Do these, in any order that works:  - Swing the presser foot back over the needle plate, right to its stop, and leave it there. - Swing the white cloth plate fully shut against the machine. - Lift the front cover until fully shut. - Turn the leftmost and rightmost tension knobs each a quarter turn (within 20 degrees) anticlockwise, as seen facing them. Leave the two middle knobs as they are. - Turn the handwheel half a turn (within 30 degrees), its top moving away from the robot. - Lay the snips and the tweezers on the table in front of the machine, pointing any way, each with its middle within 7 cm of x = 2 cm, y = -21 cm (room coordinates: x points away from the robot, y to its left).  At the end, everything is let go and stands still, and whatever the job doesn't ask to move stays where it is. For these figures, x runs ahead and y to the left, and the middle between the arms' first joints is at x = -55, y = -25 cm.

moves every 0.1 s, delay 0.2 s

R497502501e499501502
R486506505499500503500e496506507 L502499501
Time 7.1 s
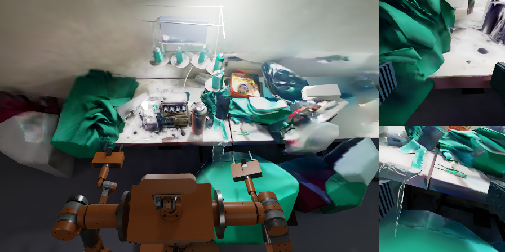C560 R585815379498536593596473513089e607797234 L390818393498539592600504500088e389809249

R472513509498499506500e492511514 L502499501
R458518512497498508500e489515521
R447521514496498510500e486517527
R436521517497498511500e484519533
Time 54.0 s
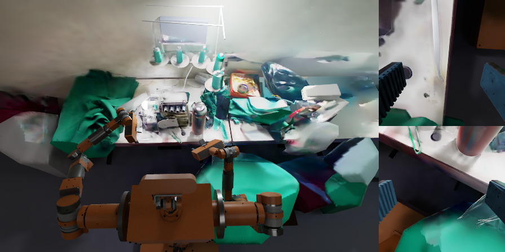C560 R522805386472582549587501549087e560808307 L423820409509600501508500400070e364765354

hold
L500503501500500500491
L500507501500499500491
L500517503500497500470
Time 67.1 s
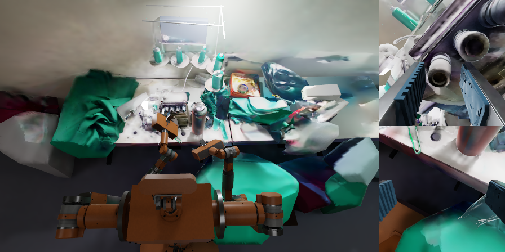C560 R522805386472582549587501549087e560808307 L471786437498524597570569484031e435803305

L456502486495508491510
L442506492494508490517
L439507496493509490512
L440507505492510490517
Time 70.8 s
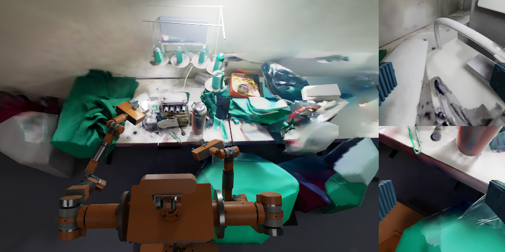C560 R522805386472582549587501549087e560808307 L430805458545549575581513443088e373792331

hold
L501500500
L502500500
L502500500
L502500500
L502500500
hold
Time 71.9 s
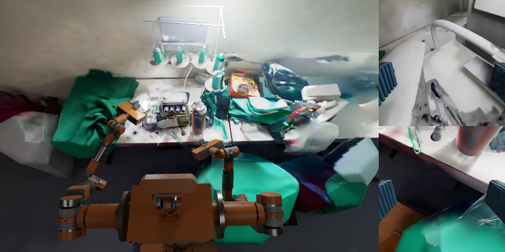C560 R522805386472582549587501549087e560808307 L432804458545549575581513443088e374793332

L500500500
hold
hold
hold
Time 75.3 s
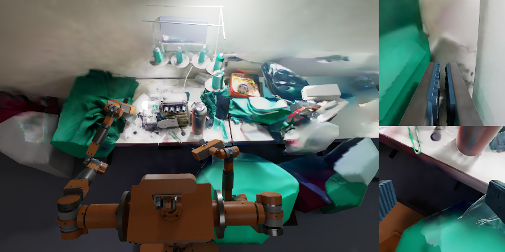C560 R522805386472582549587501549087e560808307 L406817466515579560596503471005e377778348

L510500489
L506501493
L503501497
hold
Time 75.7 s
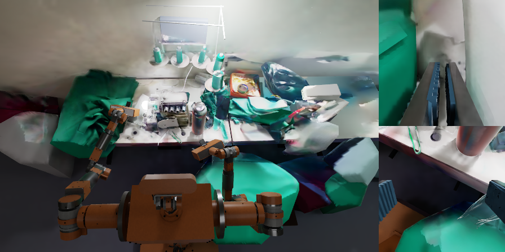C560 R522805386472582549587501549087e560808307 L411818460515579559597499477005e380784344

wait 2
L501500499
L502500498
L502500498
L502500498
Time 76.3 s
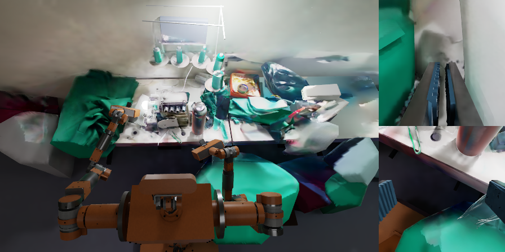C560 R522805386472582549587501549087e560808307 L412818459515579559597499477005e380784343

L503500497
L503500497
L503500498
L503500498
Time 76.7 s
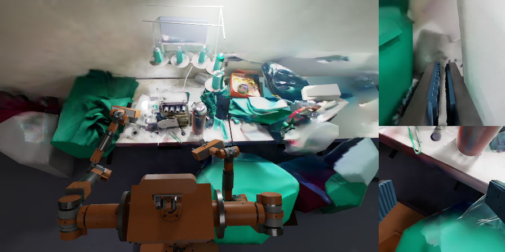C560 R522805386472582549587501549087e560808307 L412818458514579560597499478005e381785343

L503500498
L500500500
L500500500
hold
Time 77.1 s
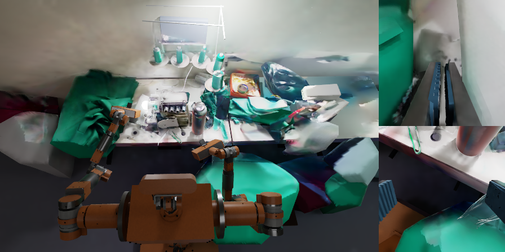C560 R522805386472582549587501549087e560808307 L412818458514579560598500478004e381785343

hold
L498497500
L495494501
L491481498
L487469495
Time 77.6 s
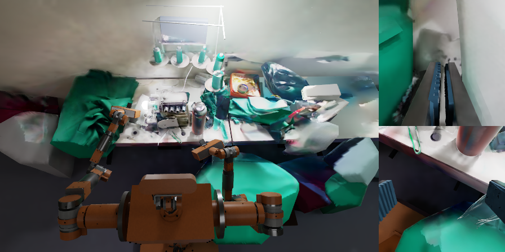C560 R522805386472582549587501549087e560808307 L412818457514579559598499478003e381785343

L488462487502500500510
L490460477503500500510
L493468460507500498538
L494476447510500497533
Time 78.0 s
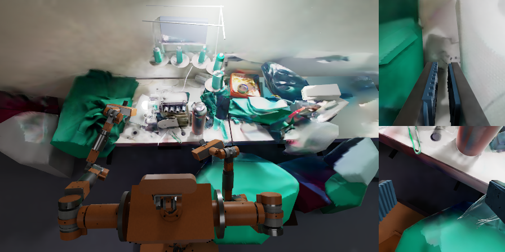C560 R522805386472582549587501549087e560808307 L409804453515579560597499477011e376785341

L495484441510500498540
L496484443510500498540
L497490458507500498540
L498495473504500498529
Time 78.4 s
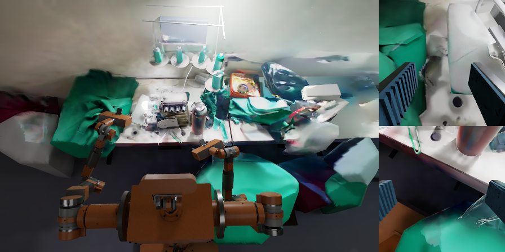C560 R522805386472582549587501549087e560808307 L407793432517568571597500477054e371794327

L499498488501500499516
L500500496
hold
hold
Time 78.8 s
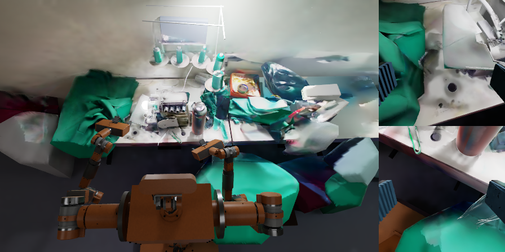C560 R522805386472582549587501549087e560808307 L406791421518565574597499477088e370800317

hold
hold
hold
hold
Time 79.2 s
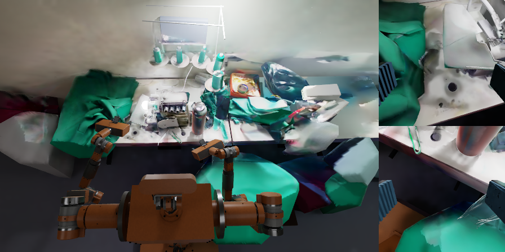C560 R522805386472582549587501549087e560808307 L406792421518565574597499477088e370800317

hold
hold
hold
hold
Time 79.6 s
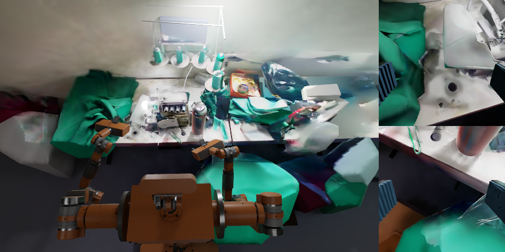C560 R522805386472582549587501549087e560808307 L406792421518565574597499477088e370800317

hold
hold
hold
hold
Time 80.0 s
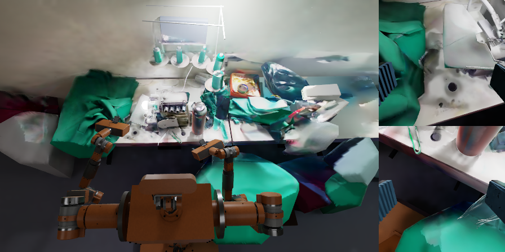C560 R522805386472582549587501549087e560808307 L406792421518565574597499477088e370800317

done
